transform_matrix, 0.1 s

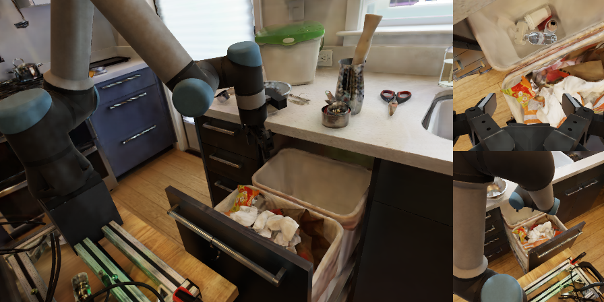R 430 -323 -23, 12 3 -99, -43 -90 -8, 85. Camera -103 -733 382, 60 62 -51, 65 -75 -13
matrix: 0.896 -0.426 0.124 0.430 -0.433 -0.901 0.030 -0.323 0.099 -0.080 -0.992 -0.023; gripper: 0.085

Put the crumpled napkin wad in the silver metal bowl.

matrix: 0.957 -0.285 0.058 0.359 -0.286 -0.958 0.009 -0.330 0.053 -0.025 -0.998 -0.101
